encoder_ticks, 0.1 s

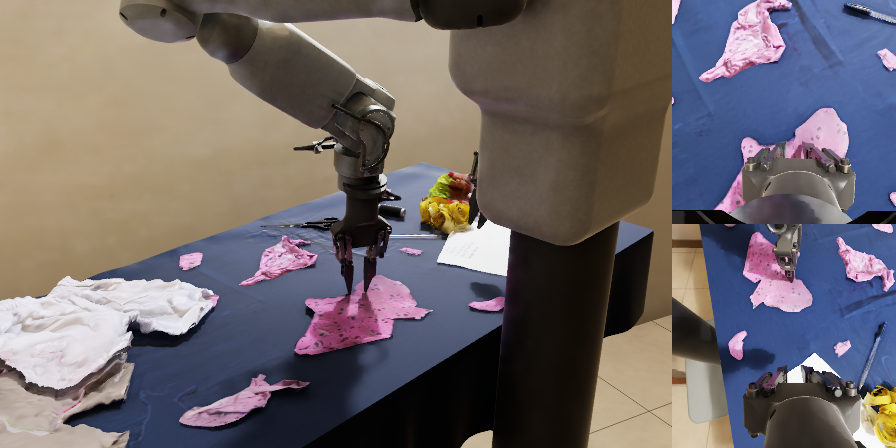R joints 43 6 -114 131 41 -35 -21, 256 -188 91, 9 37 -93, 97 -25 0, 23. L joints -23 -68 97 -106 -143 17 -54, 318 31 22, 8 -3 -100, -42 -91 0, 27. Camera -498 880 625, 66 -65 -39, -70 -71 0
2537,2119,748,3539,2511,1652,1813,23,1787,1272,3149,839,420,2239,1428,27

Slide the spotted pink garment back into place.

2537,2119,748,3539,2511,1652,1813,22,1786,1272,3146,849,424,2244,1433,28
